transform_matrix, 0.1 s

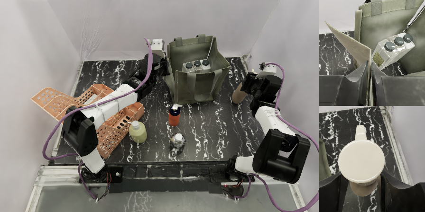R 403 -424 179, 94 -16 -30, -18 -98 -2, 46. L 444 -11 282, 92 -35 -18, -31 -92 23, 3. Camera -125 10 846, 51 2 -86, 0 -100 -2
right matrix: 0.291 -0.176 0.940 0.403 -0.067 -0.984 -0.164 -0.424 0.954 -0.015 -0.298 0.179; gripper: 0.046
left matrix: 0.249 -0.310 0.918 0.444 0.156 -0.922 -0.354 -0.011 0.956 0.231 -0.181 0.282; gripper: 0.003

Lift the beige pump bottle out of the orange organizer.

right matrix: 0.294 -0.183 0.938 0.403 -0.065 -0.983 -0.172 -0.424 0.954 -0.010 -0.301 0.160; gripper: 0.001
left matrix: 0.259 -0.310 0.915 0.443 0.156 -0.921 -0.356 -0.011 0.953 0.235 -0.191 0.280; gripper: 0.000
